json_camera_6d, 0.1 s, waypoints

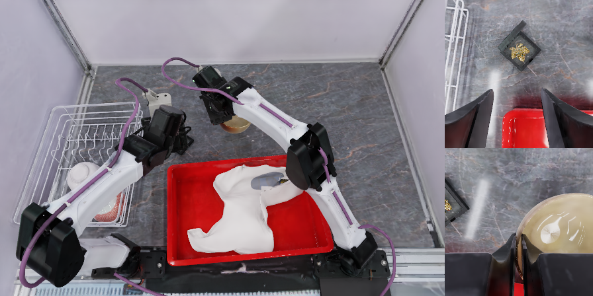R -13 -91 1028, -15 -1 99, 93 -35 13, 7. L -150 -28 928, -6 -33 94, 99 -14 1, 55. Camera 957, -3 -48 -87
{"right": {"position": [-0.013, -0.091, 1.028], "rotation": [-0.342, -0.938, -0.057, 0.928, -0.347, 0.134], "gripper": 0.007}, "left": {"position": [-0.150, -0.028, 0.928], "rotation": [-0.129, -0.932, -0.339, 0.990, -0.141, 0.012], "gripper": 0.055}}

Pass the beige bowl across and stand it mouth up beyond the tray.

{"right": {"position": [-0.001, -0.096, 1.052], "rotation": [-0.361, -0.926, -0.112, 0.930, -0.366, 0.028], "gripper": 0.000}, "left": {"position": [-0.158, -0.030, 0.928], "rotation": [-0.135, -0.929, -0.345, 0.984, -0.167, 0.064], "gripper": 0.054}}
